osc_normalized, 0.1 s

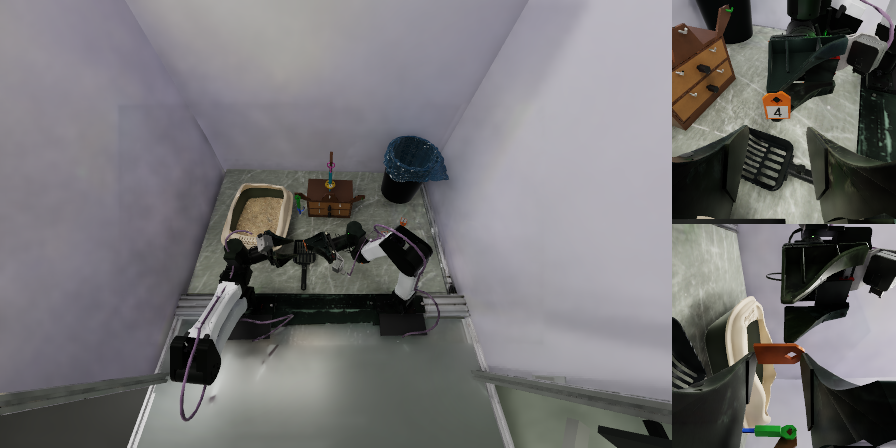R 197 71 170, -34 94 -1, 3 2 100, 46. L 180 129 187, 34 -94 0, -94 -34 -1, 57. Camera -164 2 957, 50 -5 -86, -2 -100 4

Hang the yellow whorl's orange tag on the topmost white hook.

[0.001, 0.001, -0.003, -0.004, 0.005, 0.001, 0.19, 0.000, 0.000, 0.000, 0.000, 0.000, 0.000, -0.32]
